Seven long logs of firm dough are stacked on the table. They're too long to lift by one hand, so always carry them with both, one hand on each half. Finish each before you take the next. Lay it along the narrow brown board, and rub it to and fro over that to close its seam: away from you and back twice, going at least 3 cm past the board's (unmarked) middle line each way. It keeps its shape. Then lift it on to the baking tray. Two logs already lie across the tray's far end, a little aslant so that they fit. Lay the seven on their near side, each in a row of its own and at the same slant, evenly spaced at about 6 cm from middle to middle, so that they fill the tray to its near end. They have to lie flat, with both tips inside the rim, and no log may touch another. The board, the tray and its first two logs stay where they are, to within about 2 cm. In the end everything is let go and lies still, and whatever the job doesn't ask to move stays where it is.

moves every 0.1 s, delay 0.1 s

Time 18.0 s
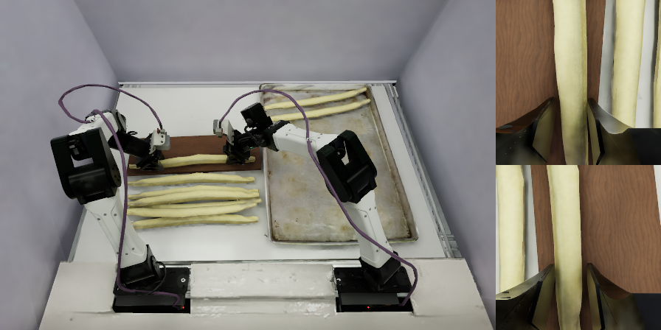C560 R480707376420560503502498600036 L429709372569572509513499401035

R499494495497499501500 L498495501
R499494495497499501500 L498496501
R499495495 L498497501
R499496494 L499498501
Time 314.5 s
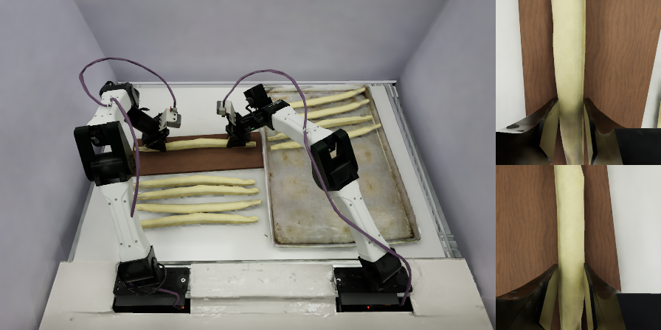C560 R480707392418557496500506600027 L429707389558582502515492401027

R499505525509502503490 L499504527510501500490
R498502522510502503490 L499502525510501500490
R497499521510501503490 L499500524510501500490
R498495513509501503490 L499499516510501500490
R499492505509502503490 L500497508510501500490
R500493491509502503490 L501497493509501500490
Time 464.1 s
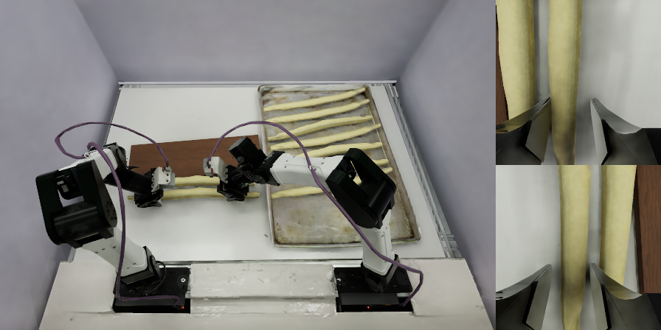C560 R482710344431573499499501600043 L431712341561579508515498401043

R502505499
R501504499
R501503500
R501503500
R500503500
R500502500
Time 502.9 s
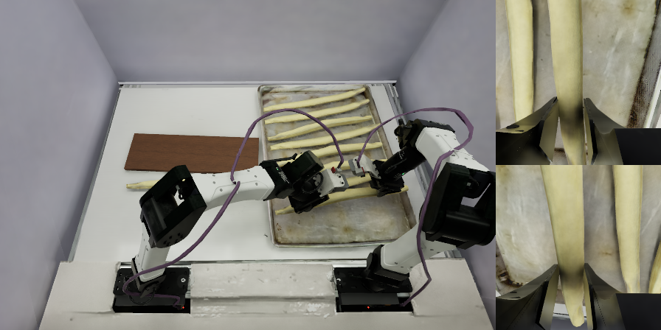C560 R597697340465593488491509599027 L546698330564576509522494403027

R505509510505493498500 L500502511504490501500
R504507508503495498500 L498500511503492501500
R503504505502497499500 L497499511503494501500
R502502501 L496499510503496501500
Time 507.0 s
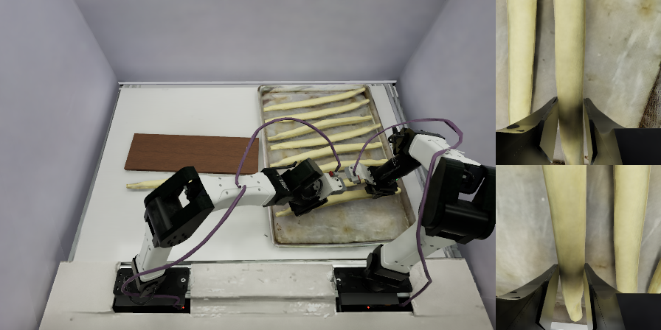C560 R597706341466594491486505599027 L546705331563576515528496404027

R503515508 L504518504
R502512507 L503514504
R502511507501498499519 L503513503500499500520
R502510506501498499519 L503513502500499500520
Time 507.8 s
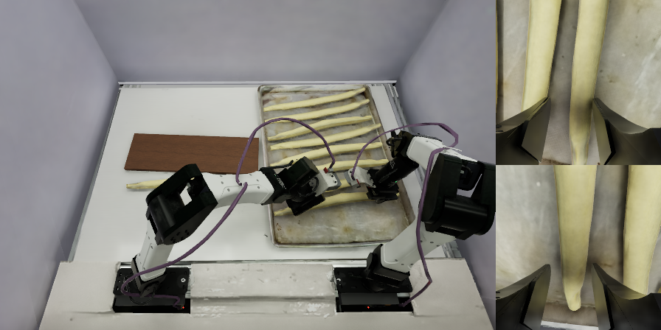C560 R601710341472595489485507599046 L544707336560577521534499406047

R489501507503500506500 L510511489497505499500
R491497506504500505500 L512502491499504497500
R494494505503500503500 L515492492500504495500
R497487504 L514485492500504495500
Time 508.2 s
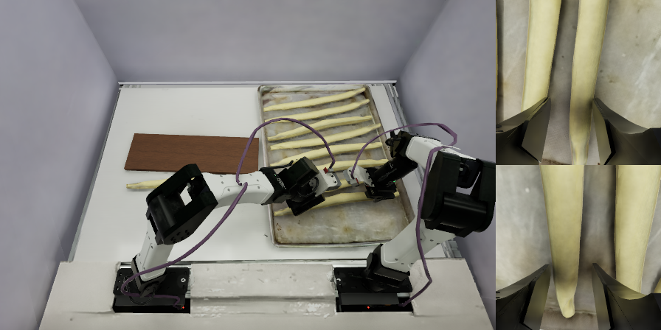C560 R599711343469595491485504599046 L544707336560577521534499406047

R498480503 L514478492500504495500
R499471502 L513468492500505495500
R499463503 L513459492500504495500
R497453503 L511447493500504495500
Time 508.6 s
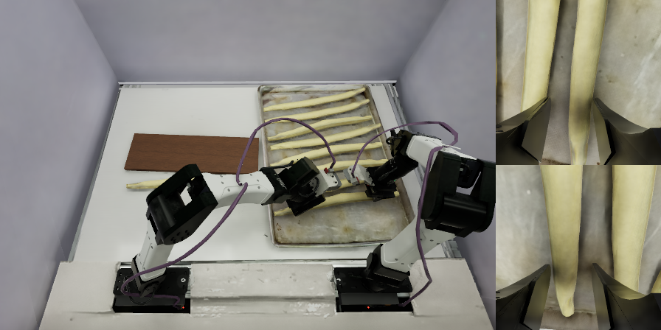C560 R599709344468594491485504599046 L544707336560577521534499406047

R495447501 L508436494500504495500
R481453499501501503500 L492438495500505495500
R466461498499501506500 L477442497500505494500
R459471496498502507500 L469452497500506495500
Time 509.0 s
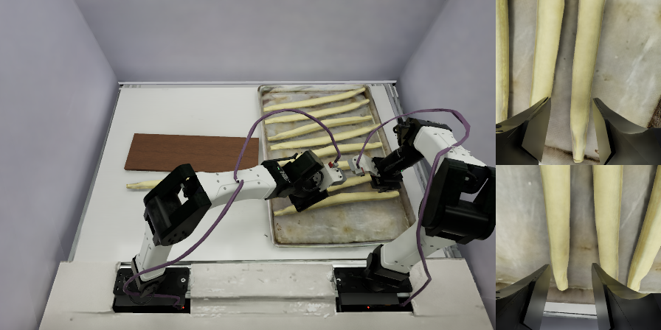C560 R598698346468595494484501599046 L544698336560577520533499406047

R455478497497504508500 L460468500500506496500
R455482500498506508500 L457482501499506498500
R453483502499507508500 L455490498499507499500
R451484504500507508500 L457489498499508498500
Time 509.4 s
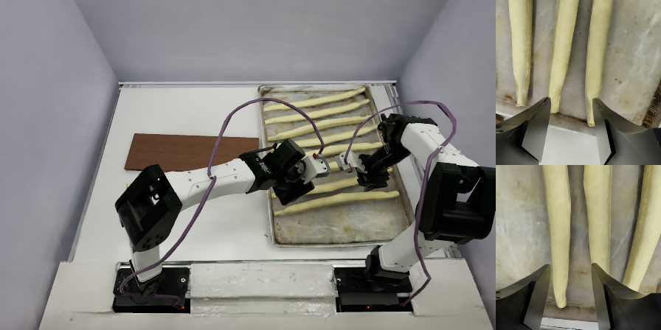C560 R585696345462592490483504598046 L532693339560577521533499406047

R451485506501508508500 L459485499500509496500
R452487509502508508500 L460483499500509495500
R452488510502508509500 L460485499500509495500
R451488510502508509500 L460486498500509496500
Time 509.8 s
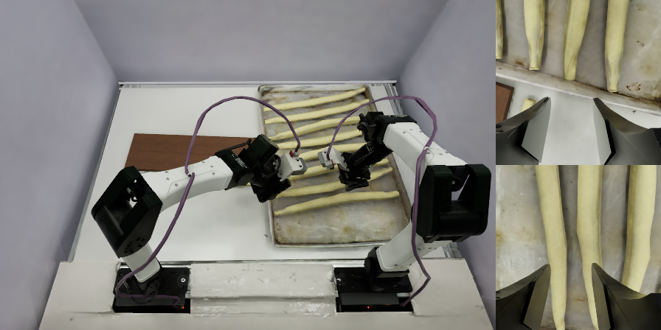C560 R572695345456589488484505599046 L518694341559578519532499405047

R451489509502508510500 L461488496500510496500
R450490509502508510500 L461489496500510496500
R449491509501508510500 L460489495499510496500
R450493509500507510500 L461489496499510496500
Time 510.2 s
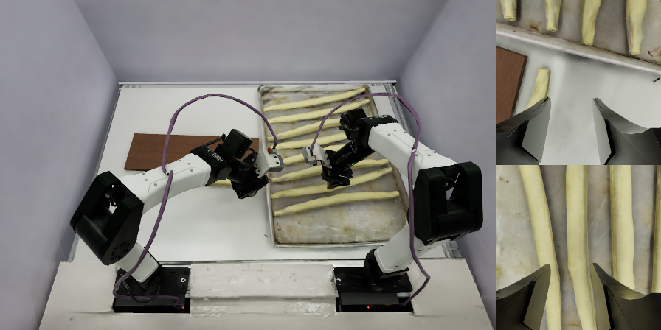C560 R557694347449586490487503599046 L502695344559579518530499405047

R449494508500507510500 L461489495499510496500
R449495509499507510500 L461490494499510496500
R449496510499507510500 L461491492499510496500
R448496510499507510500 L461491492499511495500
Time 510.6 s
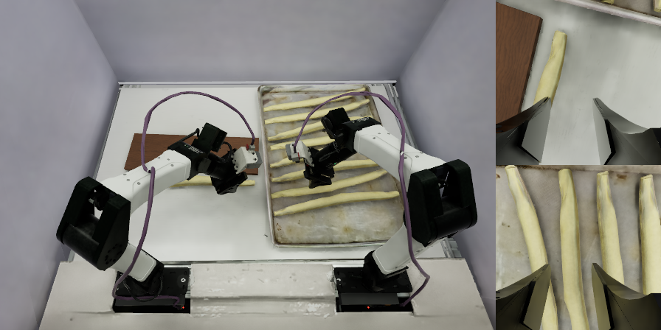C560 R543694348443582491490503599046 L487695347558580517529499404047

R447494512500507511500 L462491492499511495500
R447492513501507511500 L464490492499511495500
R445491514501506512500 L465490492499511495500
R445490515502506512500 L465489492499511494500
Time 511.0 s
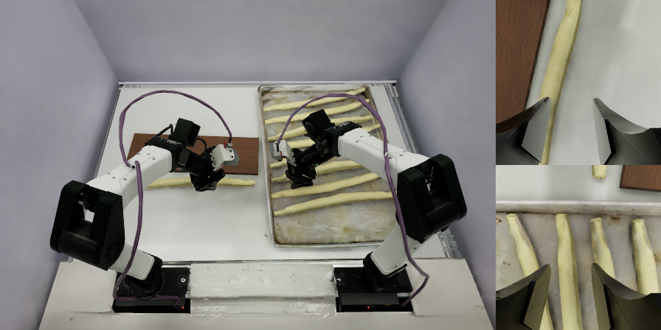C560 R530696348438578492493505600046 L472696349558580515527498404047

R444488516502506512500 L466488494500511494500
R443485518503506512500 L467487497500510493500
R441483519504506513500 L469486499500511493500
R441483519504506513500 L470487500500510493500
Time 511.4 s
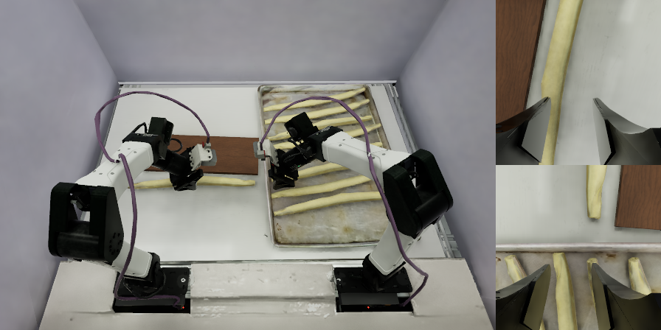C560 R516697349433574493495506600046 L457697350558581513524498403047

R441483518503505514500 L469488499500510493500
R441483518503505514500 L469488499500509493500
R441482518504505514500 L470488499500509492500
R442482517504505513500 L472488500500509492500
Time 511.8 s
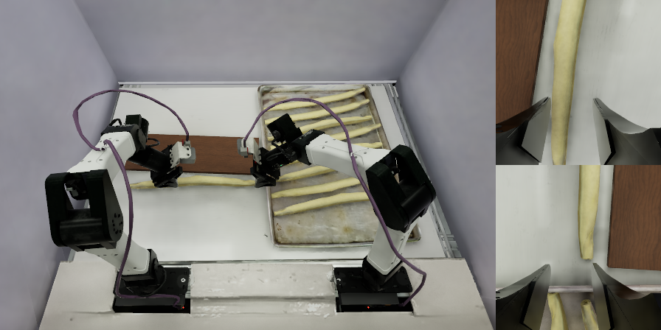C560 R504698351429570494498506600046 L445698352558581510521498402047

R445482516504505513500 L477489499501508492500
R455481517505505511500 L486488497501507492500
R462484517505505510500 L492489496501506492500
R467485516505505509500 L495490497500505492500
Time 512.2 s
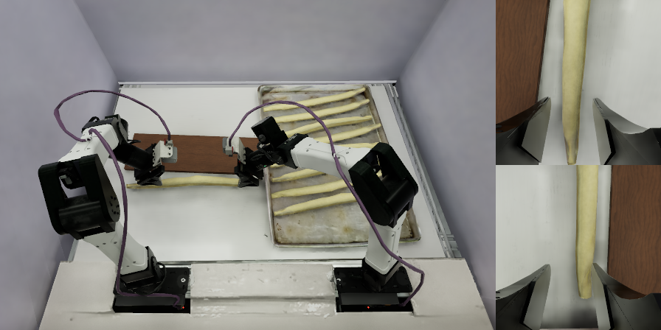C560 R490699352423564495499506600046 L431699354558581508517498401047

R469487516505505509500 L496491499500504492500
R471487515505504508500 L497491499500503492500
R474486515506504507500 L500490498500503493500
R478484515506504506500 L504488498500502493500
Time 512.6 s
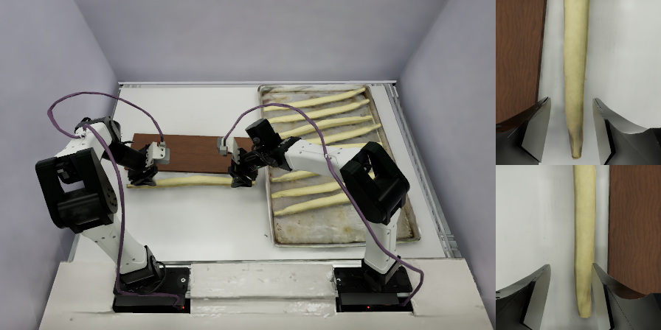C560 R485701352421561496500507600046 L427701355559580507514498401047

R480485515506504506500 L506490498500502493500
R482488514506504506500 L507492498500501493500
R483491514506504506500 L506494497499501493500
R484492513506503505500 L506495498499500493500
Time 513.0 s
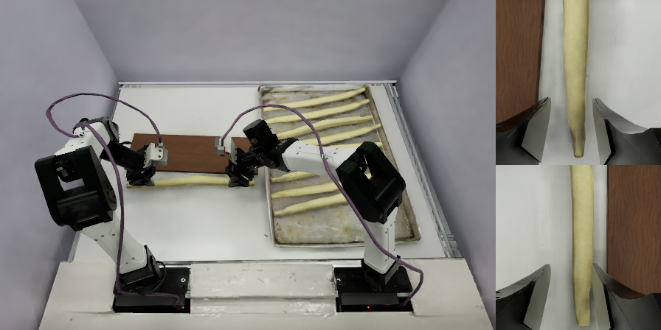C560 R483701353420560497501506600046 L425702355560580506512499401047

R485491512505503504500 L507494498500500493500
R487491510505503504500 L508491498500500494500
R488489510505503504500 L509489499501500494500
R488487510505503504500 L509489499500500494500
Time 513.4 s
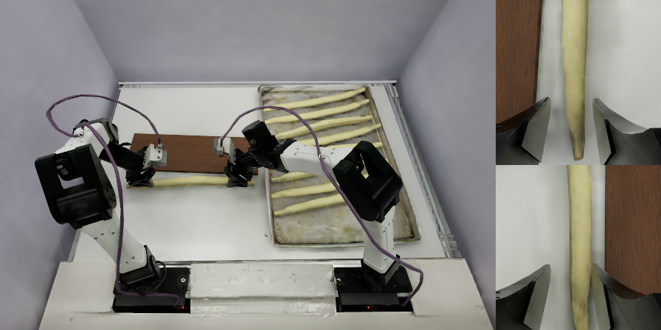C560 R482702353419559497501506600046 L425703355560580505512498401047

R489487510505503504500 L509489499500500494500
R489488509504503503500 L509489498500500494500
R490488509504502503500 L509489498500500494500
R492489508503502503500 L508490499500500495500
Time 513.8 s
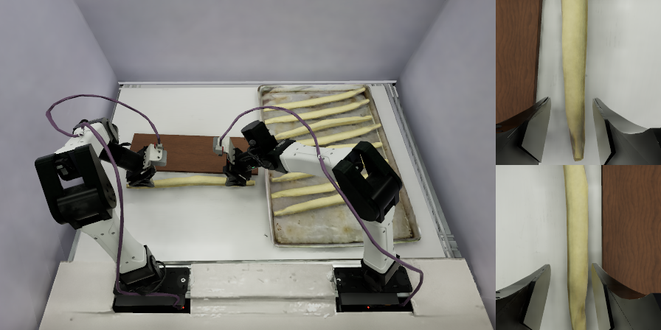C560 R481702354419558499502504600046 L425703355561579505511498401047

R495492507503501502500 L505492500501499496500
R498496504 L503494500
L501497500
L499498500
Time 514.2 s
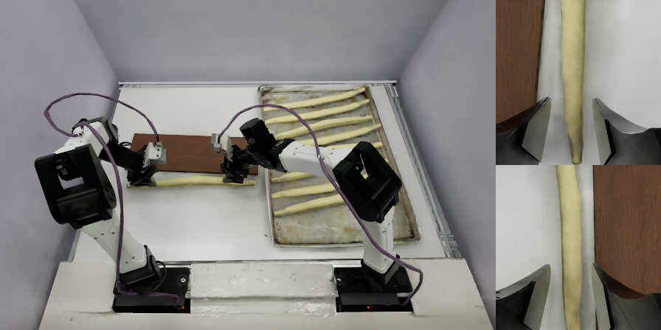C560 R479699356418557502504501600046 L427701355565576505512497401047

L499498500
R501501498 L499498500
R501501498
R501502498
R501501499
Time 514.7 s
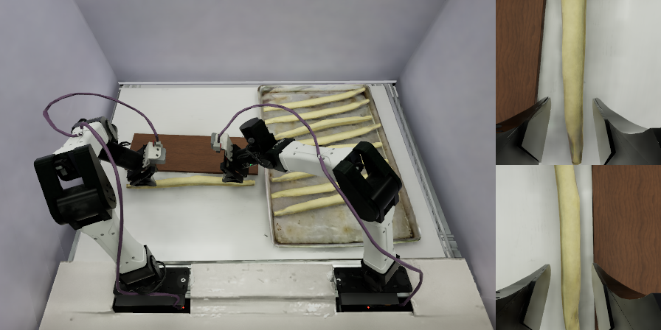C560 R479699356417556502504501600046 L427700355565576506512497401047

R501501499
R501501499 L499502499
R501501499 L499502499
R501501499 L499502499
R502509496 L499509499499500501500
R502517494498500499500 L500515499
R502517494 L500515499
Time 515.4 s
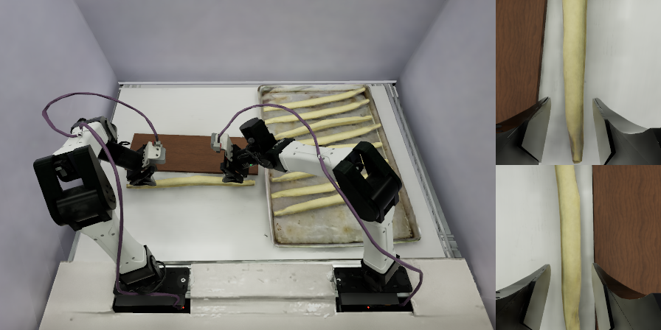C560 R479699356418557502504501600046 L427700355565576506512498401047

R502523494 L499519499
R503525494 L499521500
R503525495 L499523500
R502520496 L499521500
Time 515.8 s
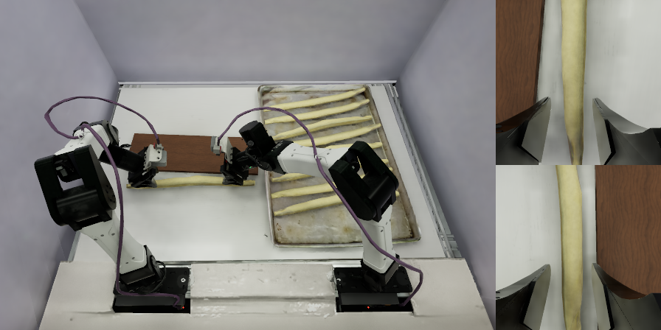C560 R479703356418557502503502600046 L427703354564576507512499401047

R502517496 L499521500
R501514497 L499521499497501500500
R501515496500500501500 L499522498496500500500
R502517496 L499523498496500500500
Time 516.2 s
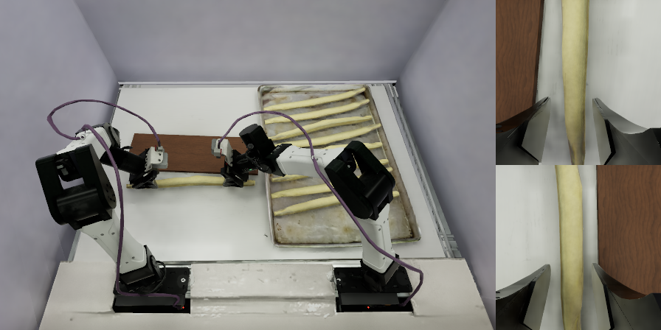C560 R479706356418557502503502600046 L427705355564576508512500401047

R502517495 L500521498497500500500
R502514496 L500519498
R502512496 L499517498
R502510496 L499515498
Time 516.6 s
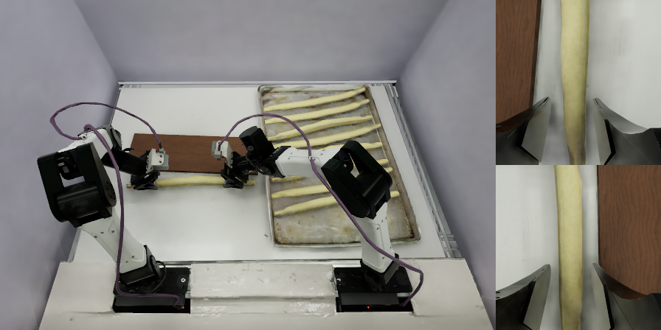C560 R479708356418557502503502600046 L427708355564576508512500401047

R502509496 L500514497497500500500
R503509495 L500514496496500500500
R503509495 L500513496496500500500
R503509495 L500511497497500500500
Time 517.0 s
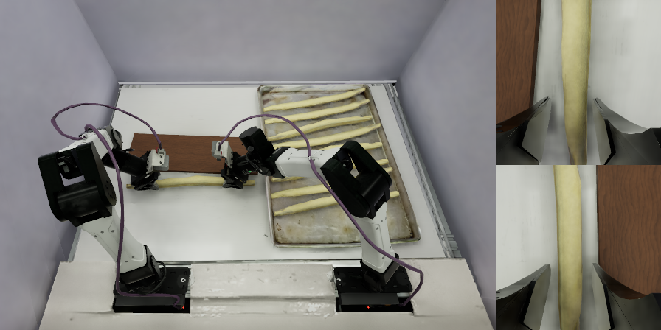C560 R479709356418557502503501600046 L427709355564576508512500401047

R501505497 L500507498
R500502498 L499503499
R499499500
hold
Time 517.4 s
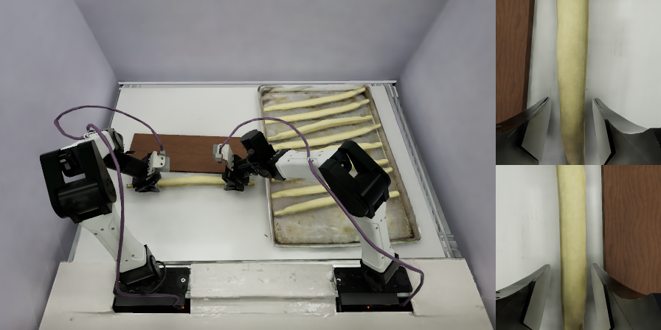C560 R479711355418557502503502600046 L427712354565576506512498401047

hold
hold
R500499500500500500466 L500500500499500500466
R500499499501500500466 L500500500499500500466
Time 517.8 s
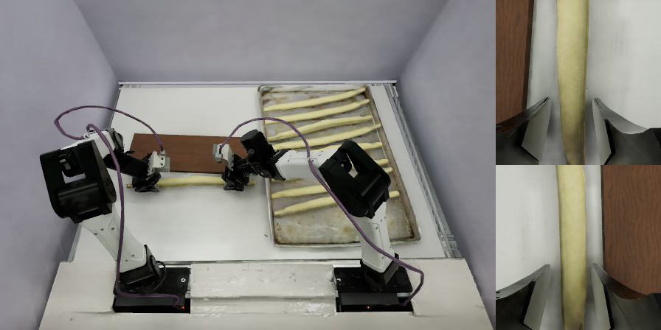C560 R479711355418557502503502600041 L427712354564577506512498401042

R500499500501500500475 L500499500499500500475
R500499499500500500485 L500499501501500500486
R500499499500500500486 L500499501501500500486
R500499499500500500486 L500499501501500500486
R499487500501500501490 L500490502
R498476501 L500482503
R498467501 L500473503
R499459501 L500464503
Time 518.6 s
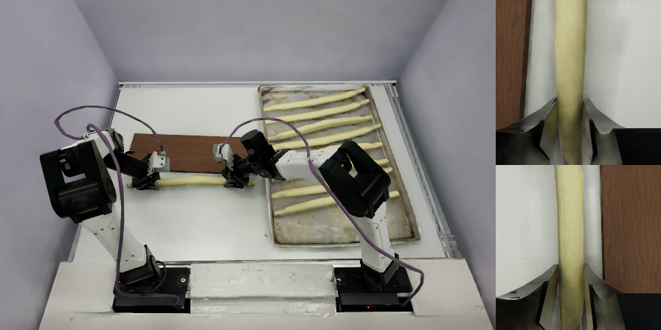C560 R479711355418557502504502600027 L427712354564577505512497401027

R500451511 L501456514503501500490
R500446521504501501490 L501450524504501500490
R501455534505501502490 L501458538505502500490
R503467541504502501490 L504470547505502499490
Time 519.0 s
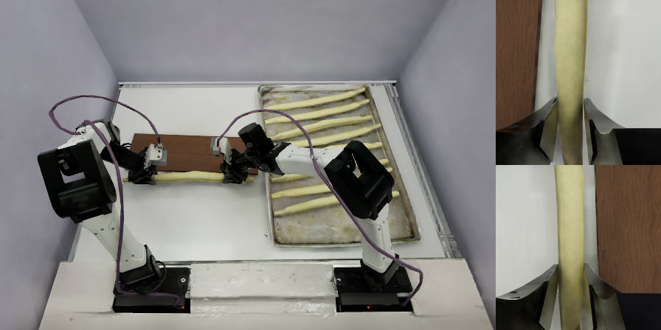C560 R478703357418557503505503600027 L426703357563578504511496401027

R506480540 L507485547503503498490
R504493539502501499490 L506497543502502498490
R502498535 L504500538
R501497529 L503498532
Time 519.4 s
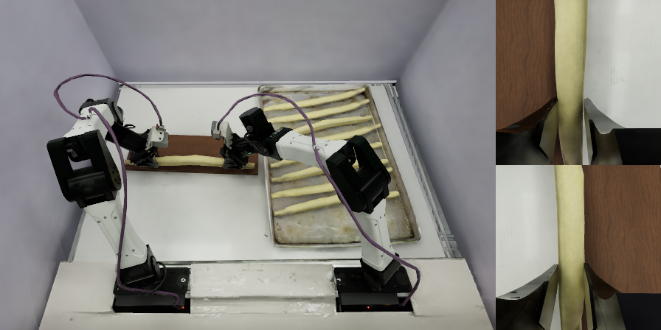C560 R479700369419558507509501600027 L427701370564577502507498400027

R501498523 L503498525502500499490
R501498518502499502490 L503498519
R501499513502498502490 L502499514
R500499512502498502490 L502498512503499499490
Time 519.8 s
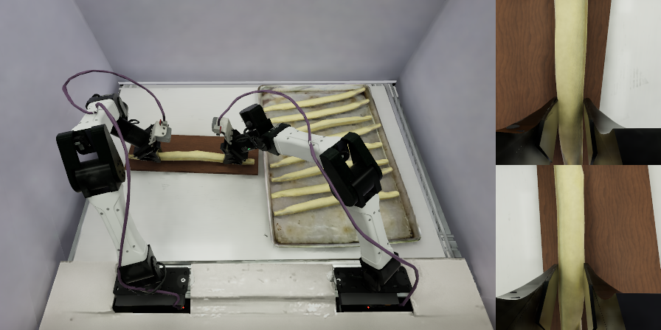C560 R479704374419559508511502599027 L427705376564577501505497400027

R500497512503498502490 L502496512504499499490
R499497513504498503490 L502495513505499499490
R500497512504498503490 L502495512505499499490
R500499512504498503490 L502497511505499499490
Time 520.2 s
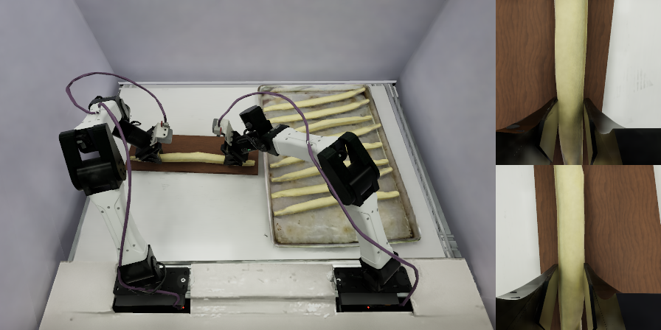C560 R479706374420559507511503599027 L427707377564577500505496400027

R500498511504498503490 L503497510504499499490
R500497510504498502490 L503496509504499499490
R500496509504498502490 L503495508504500499490
R500496509504498502490 L503495508504499499490
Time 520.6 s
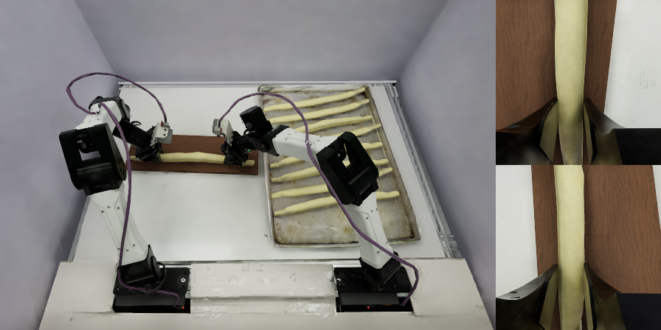C560 R479707374419558507511503599027 L427708377564577500505496400027

R500496509504498502490 L503495508504499499490
R500496509504498502490 L503495508504499499490
R500496509504498502490 L502495508504499499490
R500496508504498502490 L502496508504499499490
R500495508504498502490 L502496508504499499490
R500496507504499501490 L502496508504500499490
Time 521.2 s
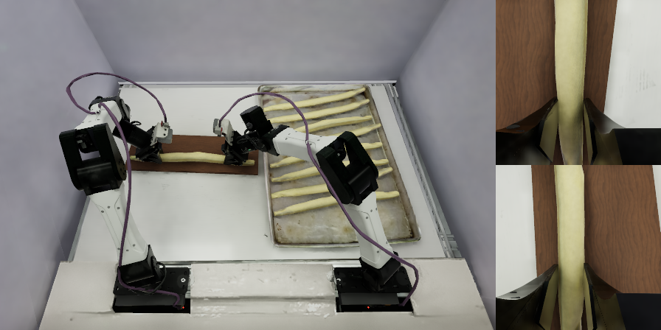C560 R479707375419558507510503599027 L427708377564577500506496400027

R500496507503499501490 L501496507504500499490
R500496506503500500490 L501496507503500499490
R499496504 L501496505
R499497499 L500496501
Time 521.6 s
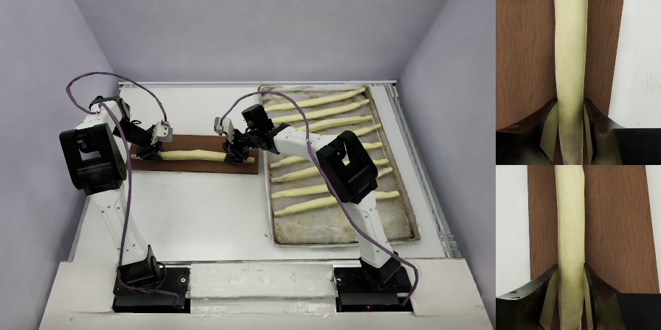C560 R479707377418557508509499600027 L427708379564577504506499400027

R498497495 L500497496
R498497494 L500497494
R499498495 L500497495
R500498496 L500497496
R500498496 L500497496
R500498496 L500498496
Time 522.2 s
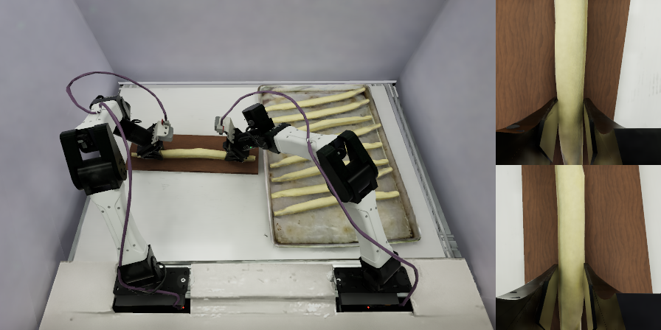C560 R479706378418557509509497600027 L427707380564576505506501400027

R500499496 L500499496
R501499496 L501500496
R501499497 L501500496
R501499497 L501500496
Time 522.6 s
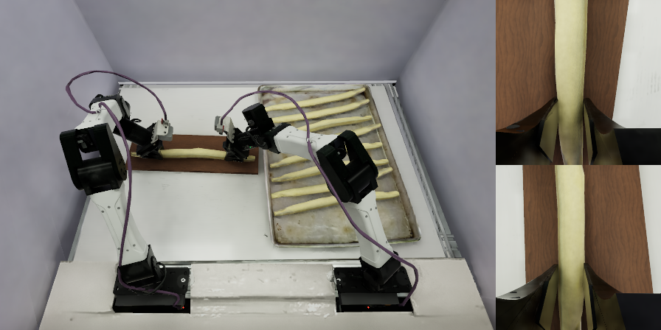C560 R479706378418556508509498600027 L427707380564577504506500400027

R501499497 L501500497
R501499498 L501500498
hold
R501498500
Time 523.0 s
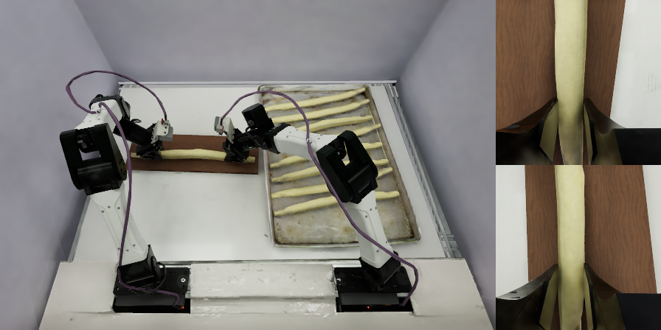C560 R479706378418557508509500600027 L427707379564577503506499400027

R501498500
R501500506 L500502506
R501502512 L501503513501501500490
R501502527501501500490 L501503528
R502504541 L501504542
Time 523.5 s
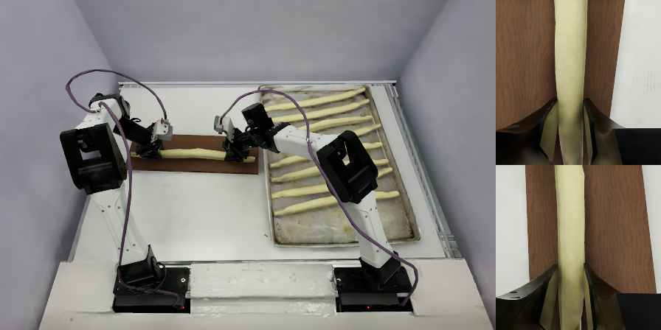C560 R479705378418557508510500600027 L427706380564577502505498400027

R501508546 L502507547
R502512546502499501490 L503511545502499500490
R503513531 L504511529
R502511519 L502510518
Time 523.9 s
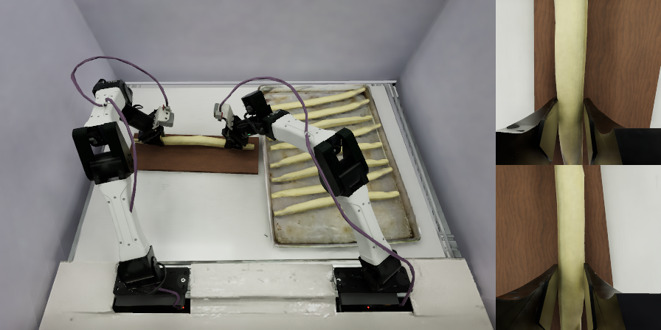C560 R479704391419558511511496599027 L427705394564576504504502400027

R501513510498498502490 L501511509
R500517508499498502490 L501513507
R500516507499498502490 L501513506
R500514507499498502490 L501511506
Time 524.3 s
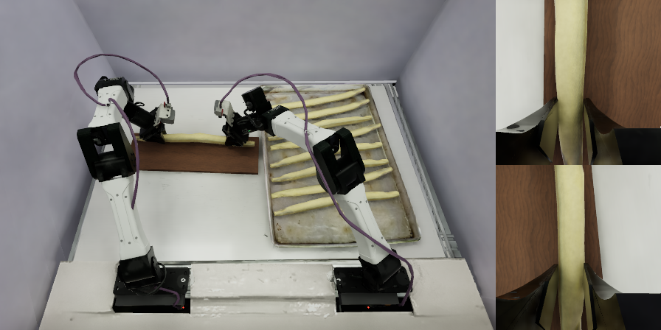C560 R479704393420558511511497599027 L427706396564576504504501400027

R500502506500498502490 L500503505
R500490504500498502490 L500495504
R499490496500498503490 L500496495
R499492487500498503490 L499498487
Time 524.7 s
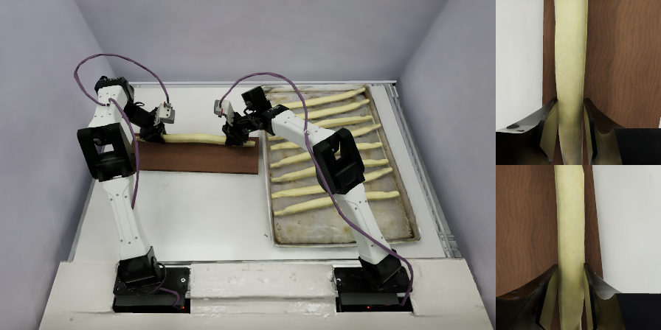C560 R479704393420559510511498599027 L427705395565576503504500400027

R499495472499498503490 L499501472500499501490
R498490466501499504490 L497495464
R496487462503499504490 L495491460503500502490
R492488464505500505490 L492492462505500503490
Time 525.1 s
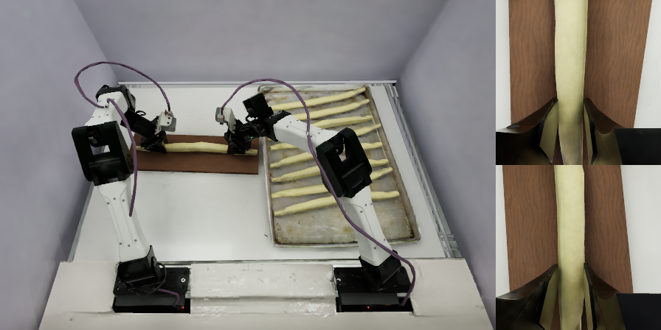C560 R482705382421561506510505599027 L430707385566575499505494400027

R490490470506500505490 L490493469506500503490
R491492482507500505490 L491495481507500503490
R491494492507500505490 L491497490507500503490
R492496497507500504490 L493500495506500503490
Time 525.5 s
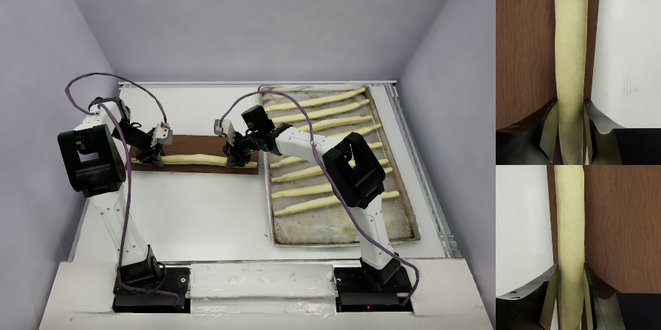C560 R481704371420560505510506599027 L429706373566575498505493400027

R494498500506500504490 L494503498505500502490
R494498501505500504490 L494503499505500502490
R494502504505500504490 L494504502505500502490
R494505505505499504490 L494505502505500502490
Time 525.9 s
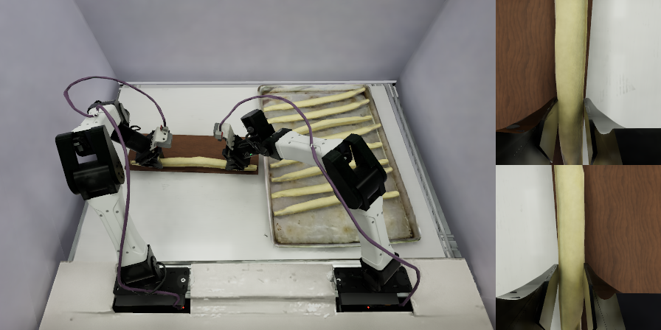C560 R481705368420560506511504599027 L429707371566575499505494400027

R494507505505499504490 L494506503505499502490
R494508506505499504490 L494506503505499502490
R494510506505499504490 L494506504505499502490
R493504507505499504490 L494501505505499502490
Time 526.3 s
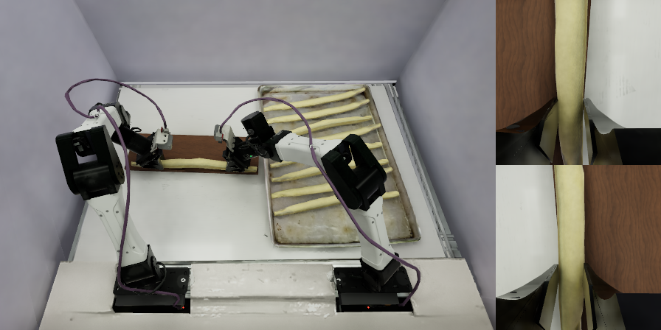C560 R481706368420560506511504599027 L429708371566575499504495400027

R493498508505499504490 L494498505504499502490
R493498508505499504490 L494498505504499502490
R493498508505499504490 L494498505504499502490
R493498508505499504490 L494498505504499502490
R493499508505499504490 L494498505504499502490
R493499508505499504490 L494498505504499502490
R493499508505499504490 L494498505504499502490
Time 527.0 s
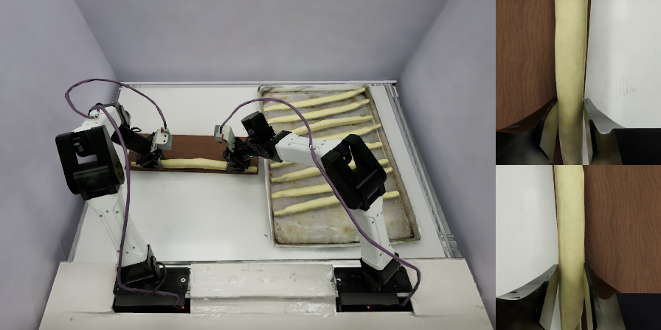C560 R481706368420560506511504599027 L429708371566575499504495400027

R494499507504499503490 L494499505504499502490
R495500506503499503490 L495500503503500502490
R496502504 L497503501
R498503502 L499504499
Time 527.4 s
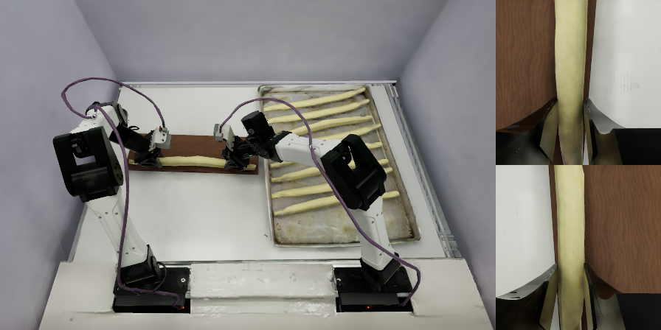C560 R480706370419558508510500599027 L428706372565576503505499400027

L500504498
L500503498
L501502498
L501502498
